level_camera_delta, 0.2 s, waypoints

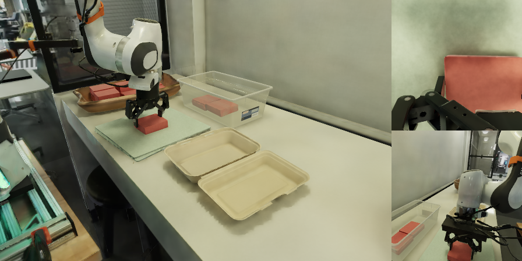R -184 387 844, -14 98 16, 81 2 59, 88. Camera 409, -2 45 89, 100 5 0

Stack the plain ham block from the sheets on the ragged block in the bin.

R510500496482500484500
